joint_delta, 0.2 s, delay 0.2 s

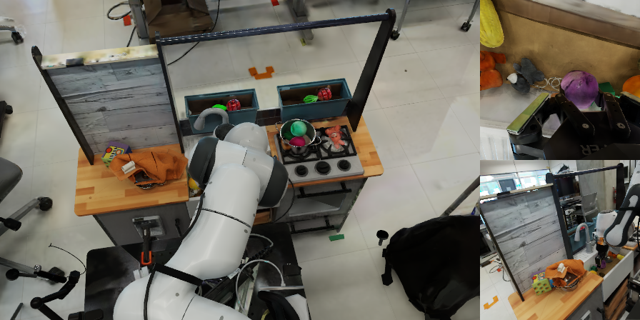R joints -26 77 13 -84 -36 167 -4, 644 -110 -51, 15 2 -99, -26 96 -2, 50. Camera -139 -80 1271, 53 -6 -84, -12 -99 0

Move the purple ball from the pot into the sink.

R510508489509495504504460
